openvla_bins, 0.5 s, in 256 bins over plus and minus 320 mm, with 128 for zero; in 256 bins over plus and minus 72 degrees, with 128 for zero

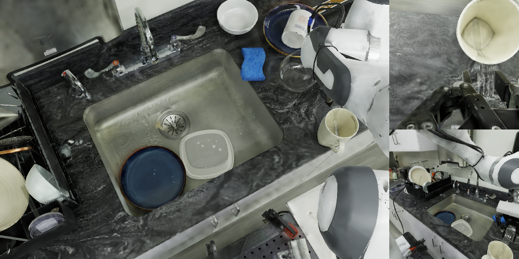R 385 -86 967, 9 50 86, -84 50 -21, 35. Camera 999, 0 -38 -92

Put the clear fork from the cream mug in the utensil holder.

128 128 128 128 128 128 1
